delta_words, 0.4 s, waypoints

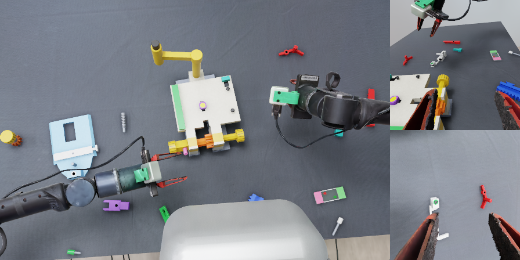R 262 846 333, -15 84 52, 9 -52 85, 44. L -37 824 131, 95 18 26, 23 15 -96, 55. Camera 1035, 0 97 26, 100 0 0

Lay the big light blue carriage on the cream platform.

R tipaway 0 open 1 L left 50 down 30 near 19 tipaway 19 cw 16 tipleft 16 open 1
